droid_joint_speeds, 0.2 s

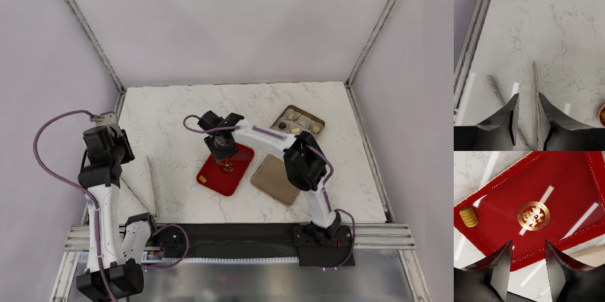R joints 51 120 101 -54 7 20, 280 43 92, 27 18 -95, 53 -85 -1, 39. L joints 15 45 52 -43 -1 0, 237 365 234, 79 21 -58, 26 -97 0, 23. Camera -190 -5 945, 50 4 -86, 0 -100 -4

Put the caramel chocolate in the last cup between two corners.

[0.46, 0.55, 0.81, -0.28, 0.04, 0.16, 0.55, 0.00, 0.00, 0.00, 0.00, 0.00, 0.00, 0.73]
